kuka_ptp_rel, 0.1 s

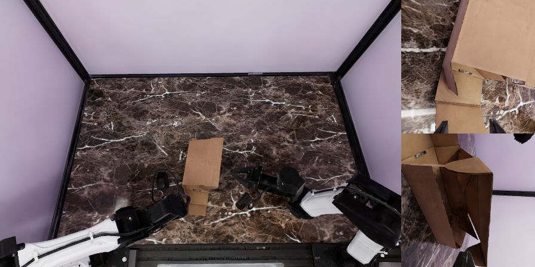R joints 47 111 29 70 -25 -91, 264 -53 96, 37 91 -19, 14 15 98, 2. L joints -64 75 37 -14 -12 -77, 173 122 93, 44 -44 -78, 15 -82 55, 35. Camera 40 58 908, 42 0 -91, -1 -100 -1

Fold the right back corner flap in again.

R: PTP_REL {A1 -1.32, A2 1.80, A3 1.70, A4 0.26, A5 -3.44, A6 -0.54}
R: GRIP(1.9)
L: PTP_REL {A1 -2.28, A2 1.06, A3 0.74, A4 -0.91, A5 -4.39, A6 -0.28}
L: GRIP(36.4)
